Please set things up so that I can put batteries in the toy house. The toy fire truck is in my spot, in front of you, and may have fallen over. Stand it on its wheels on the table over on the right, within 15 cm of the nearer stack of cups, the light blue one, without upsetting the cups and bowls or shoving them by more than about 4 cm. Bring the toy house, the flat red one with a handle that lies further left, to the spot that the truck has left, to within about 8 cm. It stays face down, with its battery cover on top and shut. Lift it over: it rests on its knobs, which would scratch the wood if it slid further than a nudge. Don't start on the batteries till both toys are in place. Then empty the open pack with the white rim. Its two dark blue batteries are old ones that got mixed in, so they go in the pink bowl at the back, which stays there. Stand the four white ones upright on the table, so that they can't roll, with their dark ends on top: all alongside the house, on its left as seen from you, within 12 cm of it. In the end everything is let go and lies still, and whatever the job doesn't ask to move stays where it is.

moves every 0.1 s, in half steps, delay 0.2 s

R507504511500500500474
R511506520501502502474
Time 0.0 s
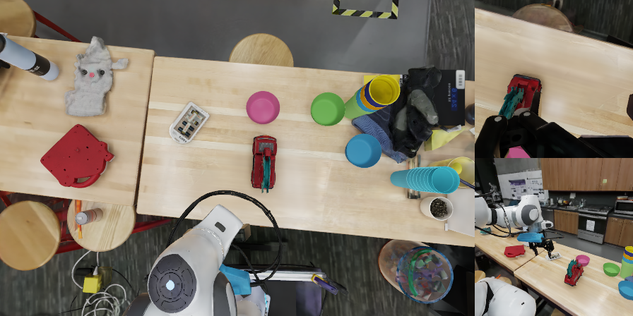C586 R486676215512599502401513488088e500595097

R530514550501504504478
R546520579502508506488
R569530612500510506500
R584536637498510509500
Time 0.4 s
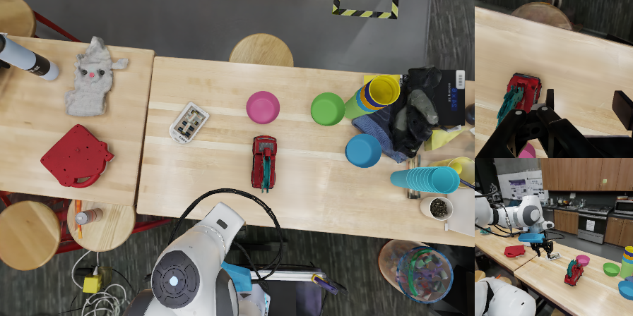C586 R487677218511599502401511490063e500594100

R591540656496512509500
R596544665494512510500
R591544662494510510500
R588542657494510508500
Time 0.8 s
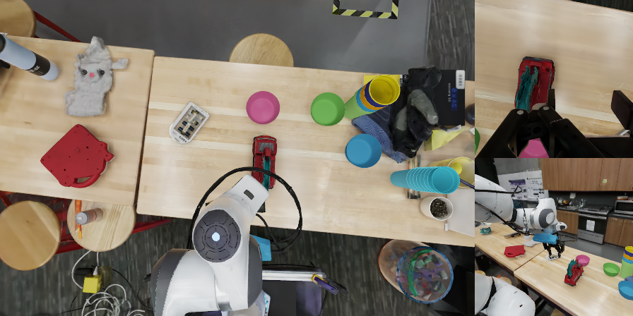C586 R497682234506600503400507497062e499588115

R574534636496508507500
R561528618498506507500
R543516590500504506500
R528508567500502506500
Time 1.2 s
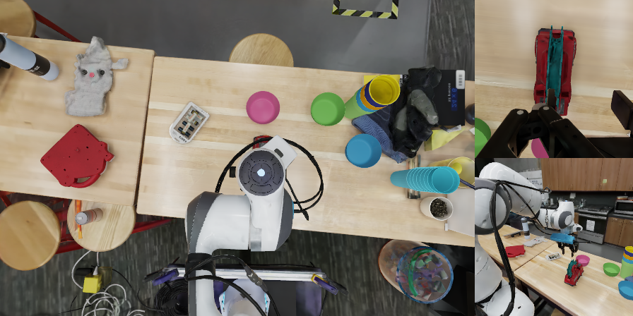C586 R511689255503600500400503503062e501585140

R516500543
R510494528
R505492517
R505490511
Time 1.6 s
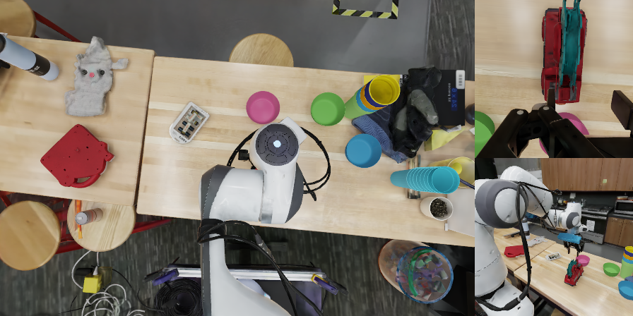C586 R514691262501600499400502505062e502586149

R504490507
R504492507
R505494505
R505496503
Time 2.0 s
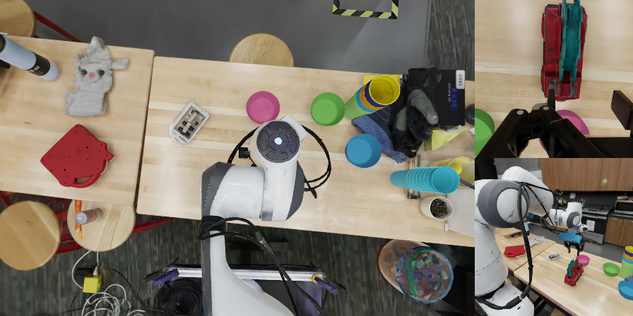C586 R514691263501600500400501504062e502586150

hold
hold
hold
R497500497
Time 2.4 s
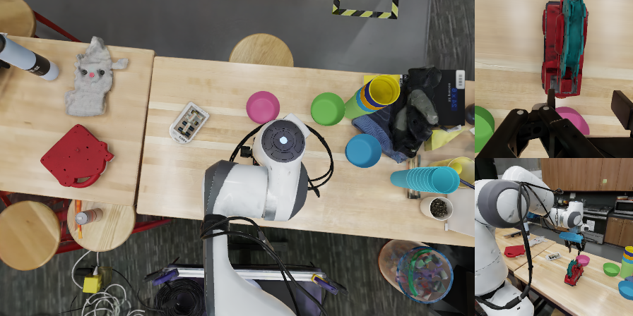C586 R514690264500600500400500504062e502586151

hold
hold
hold
hold
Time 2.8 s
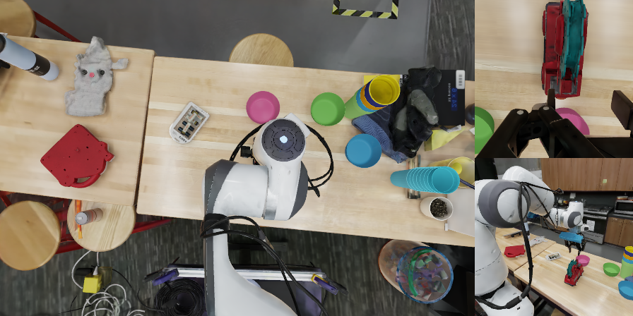C586 R514690263500600500400500504062e502586151

R507508496500504500500
R517516493500508500500
R521550492500510500500
R523584492502510499500
R515600496502508499500
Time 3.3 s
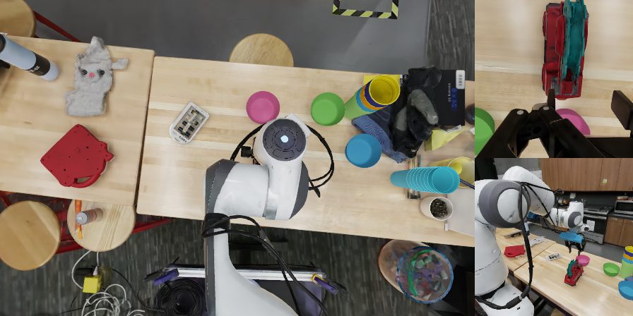C586 R515691263500600499400500505062e502586152

R508604498503506497500
R504582501504506499500
R502560501506506498500
R503534503506506498500
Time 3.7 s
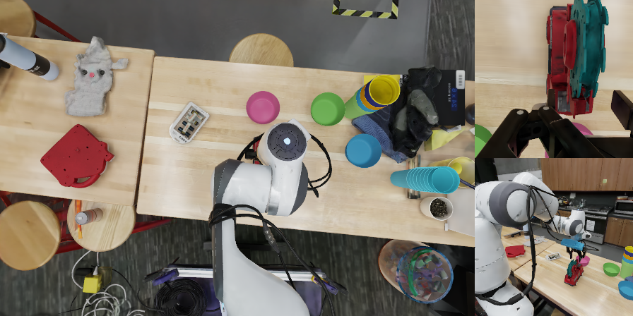C586 R517705262499600497400500507062e503587157

R502516501508504498500
R502506501508504498500
R502504501508504498500
R502504499506504498500
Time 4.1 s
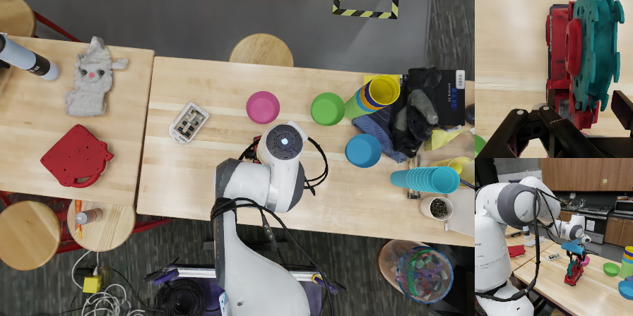C586 R517709262499600497400500507062e504588160

R502504499506504498500
R501504498506504498500
R501502496
R500498494
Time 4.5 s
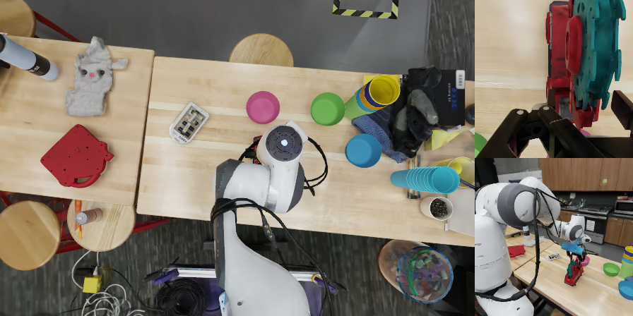C586 R517710263500600499400500508062e503588160

R500494494
R501494496
R502494499
hold
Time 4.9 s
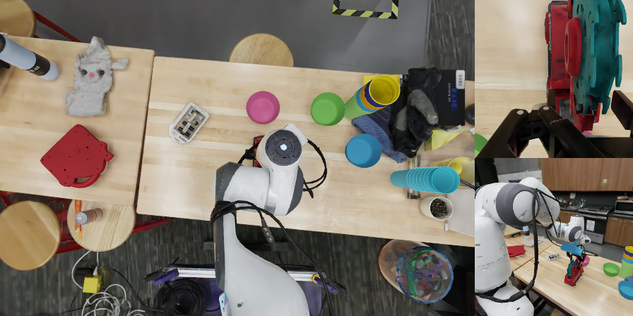C586 R517710262500600500400500509062e503588159

hold
hold
hold
hold
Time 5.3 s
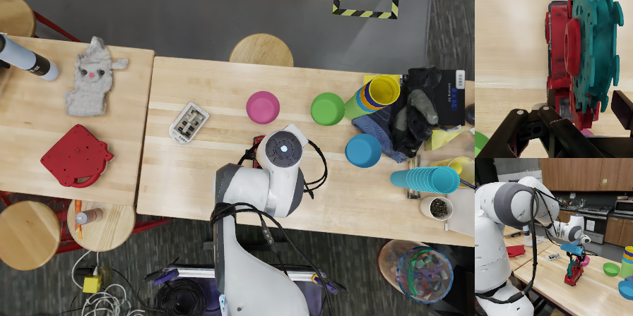C586 R517709262500600500400500509062e503587158

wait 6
R500502500498500501460
R500502500498500501460
R500502500498500501460
R501500502500500500460
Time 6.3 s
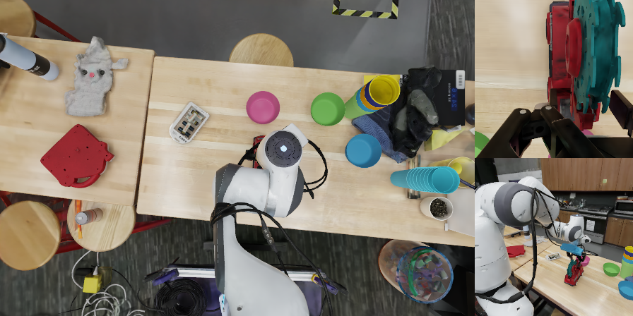C586 R517709262500600500400500509048e503588158

R501498502500500500462
R501498502500500500470
R501498502500500500470
R501498502500500500470
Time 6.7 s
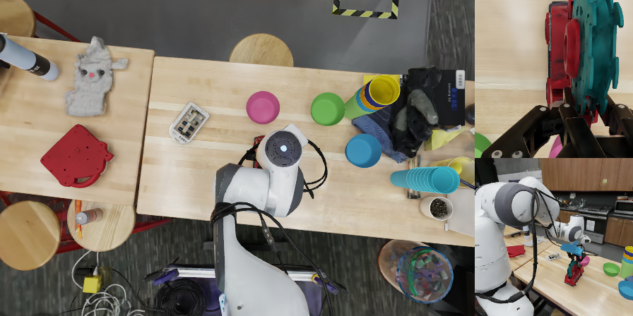C586 R517710262500600500400500509030e503588158

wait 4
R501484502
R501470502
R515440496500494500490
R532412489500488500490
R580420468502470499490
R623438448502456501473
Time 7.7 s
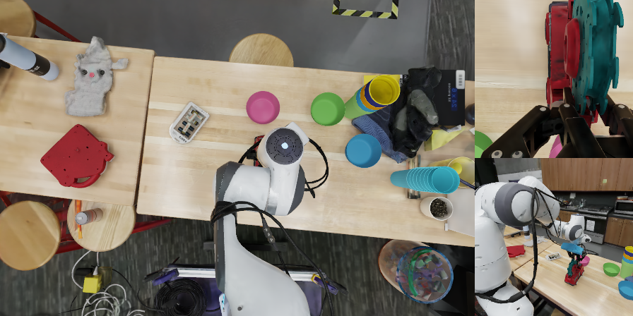C586 R518707263500600499400500508029e504587158

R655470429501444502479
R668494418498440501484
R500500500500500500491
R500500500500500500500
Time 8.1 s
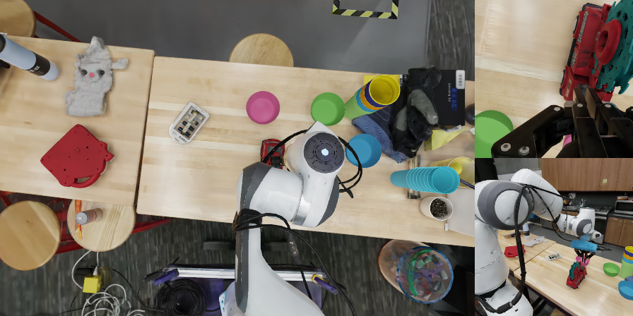C586 R541697257501600500401501486003e505586152

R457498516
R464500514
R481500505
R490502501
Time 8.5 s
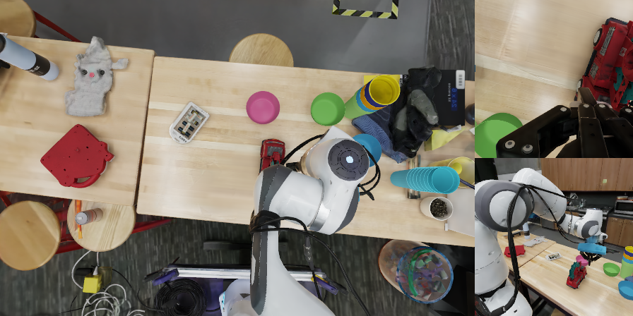C586 R542697257501600500401501485000e506586151

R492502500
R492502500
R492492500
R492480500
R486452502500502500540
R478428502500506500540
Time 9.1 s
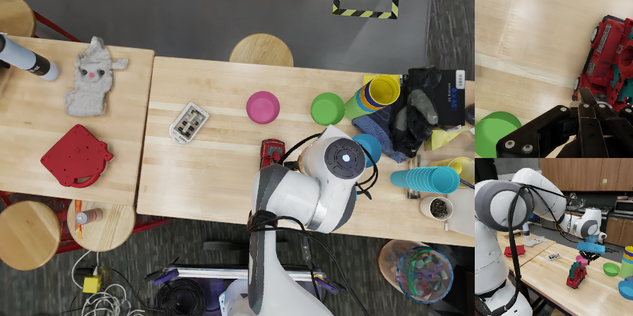C586 R541696257501600500401501486000e506586151

R444440507501516502540
R412464511502526501540
R402490512502530501539
R403508509501528502530
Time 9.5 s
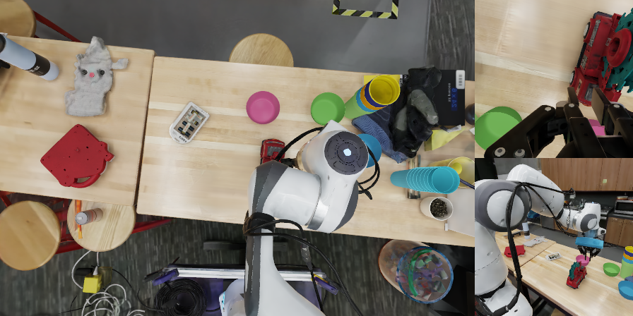C586 R536689259501600499400501492033e505586150

R428514501501522502520
R451514496501516502511
R474510495501510504500
R488508495501506504500
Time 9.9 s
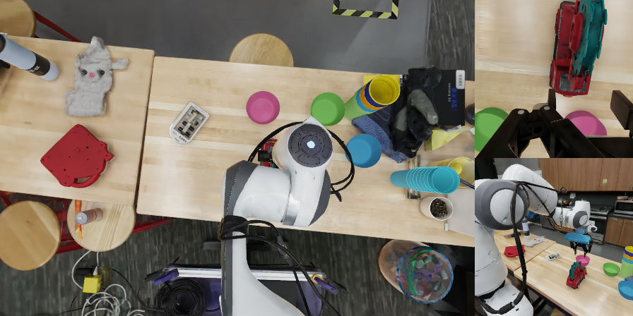C586 R524689261501600499400501504063e503586149

R493506496
R493506496
R493506496
R493506496
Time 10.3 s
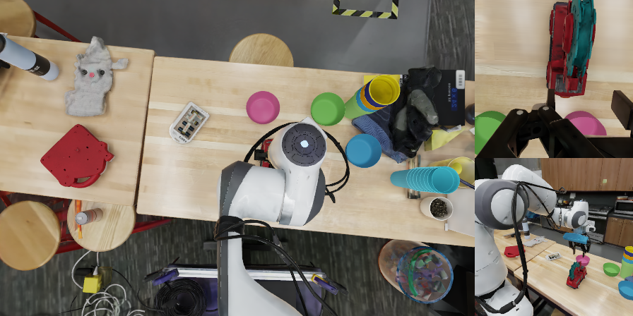C586 R523689261501600499400501506063e503586149

R493506496
R495504497
hold
hold
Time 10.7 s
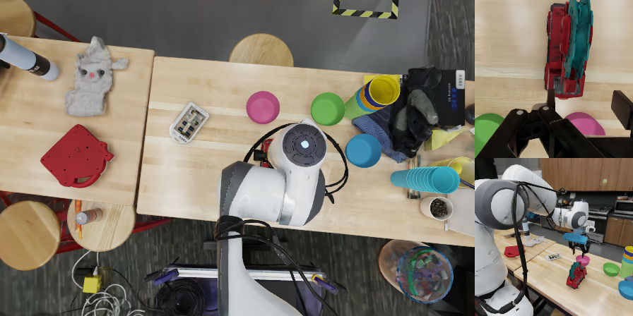C586 R523690260500600498400500507063e503586149

hold
hold
hold
hold
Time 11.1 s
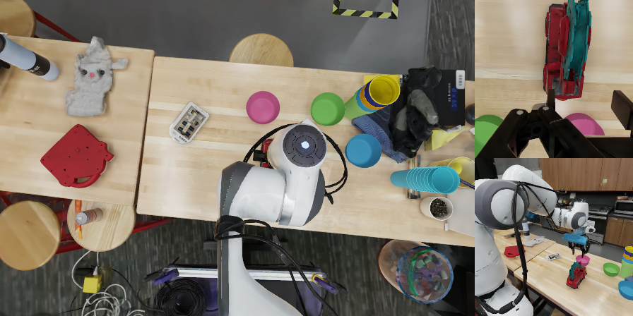C586 R522690260499600499400500507063e503586149

hold
hold
hold
hold
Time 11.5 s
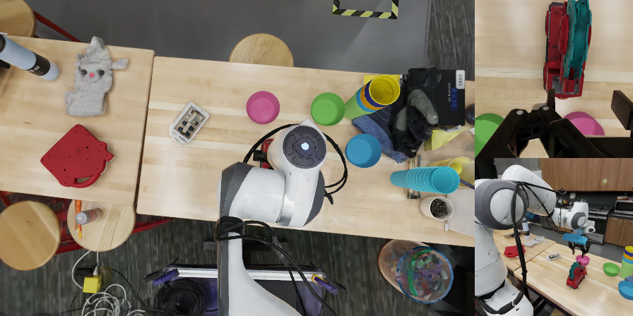C586 R522690260500600499400500507063e503586149

R508510498502504499500
R514518496504512499500
R515552494504512499500
R513582494501512498500
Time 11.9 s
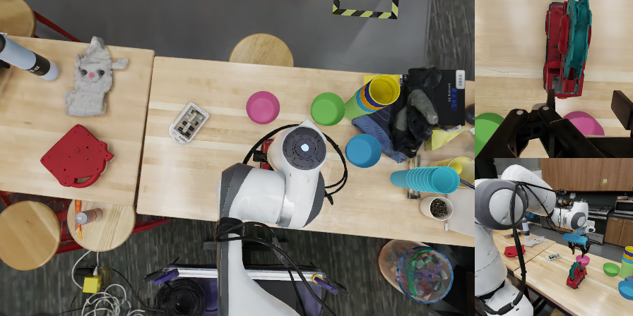C586 R523691260500600500400500508063e503586149

R509594495499510498500
R506598500498508499500
R505580505498506499500
R506560509498506499500
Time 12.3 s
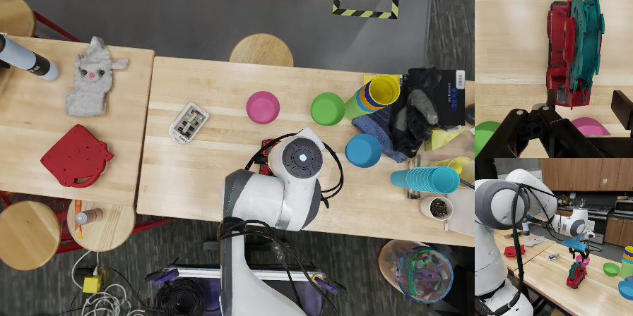C586 R524701259500600502401500511063e504586151

R506536509498506501500
R506518509
R506510509
R506506509
